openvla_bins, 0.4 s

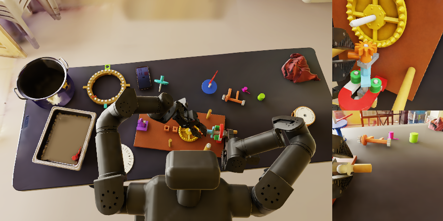R 338 125 1348, 13 -52 84, -7 84 53, 33. L 191 127 1328, 52 57 64, 86 -36 -36, 20. Camera 1351, -2 -39 -92

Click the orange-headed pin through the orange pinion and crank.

136 136 114 128 128 128 81 120 118 114 128 128 128 48
